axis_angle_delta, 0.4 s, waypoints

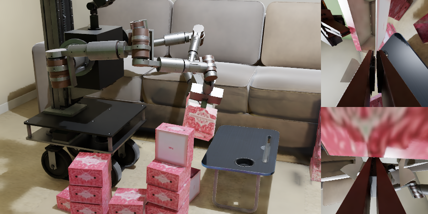R 549 -32 532, -25 71 -66, -97 -18 17, 0. L 508 75 489, 52 -73 -44, -35 28 -89, 3. Camera 944 -1739 1142, -32 88 -34, 94 34 0

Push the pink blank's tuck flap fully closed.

right position: 0.8 -2.2 3.3; rotation: -0.57 -0.75 0.35 0.1
left gripper: 0.0
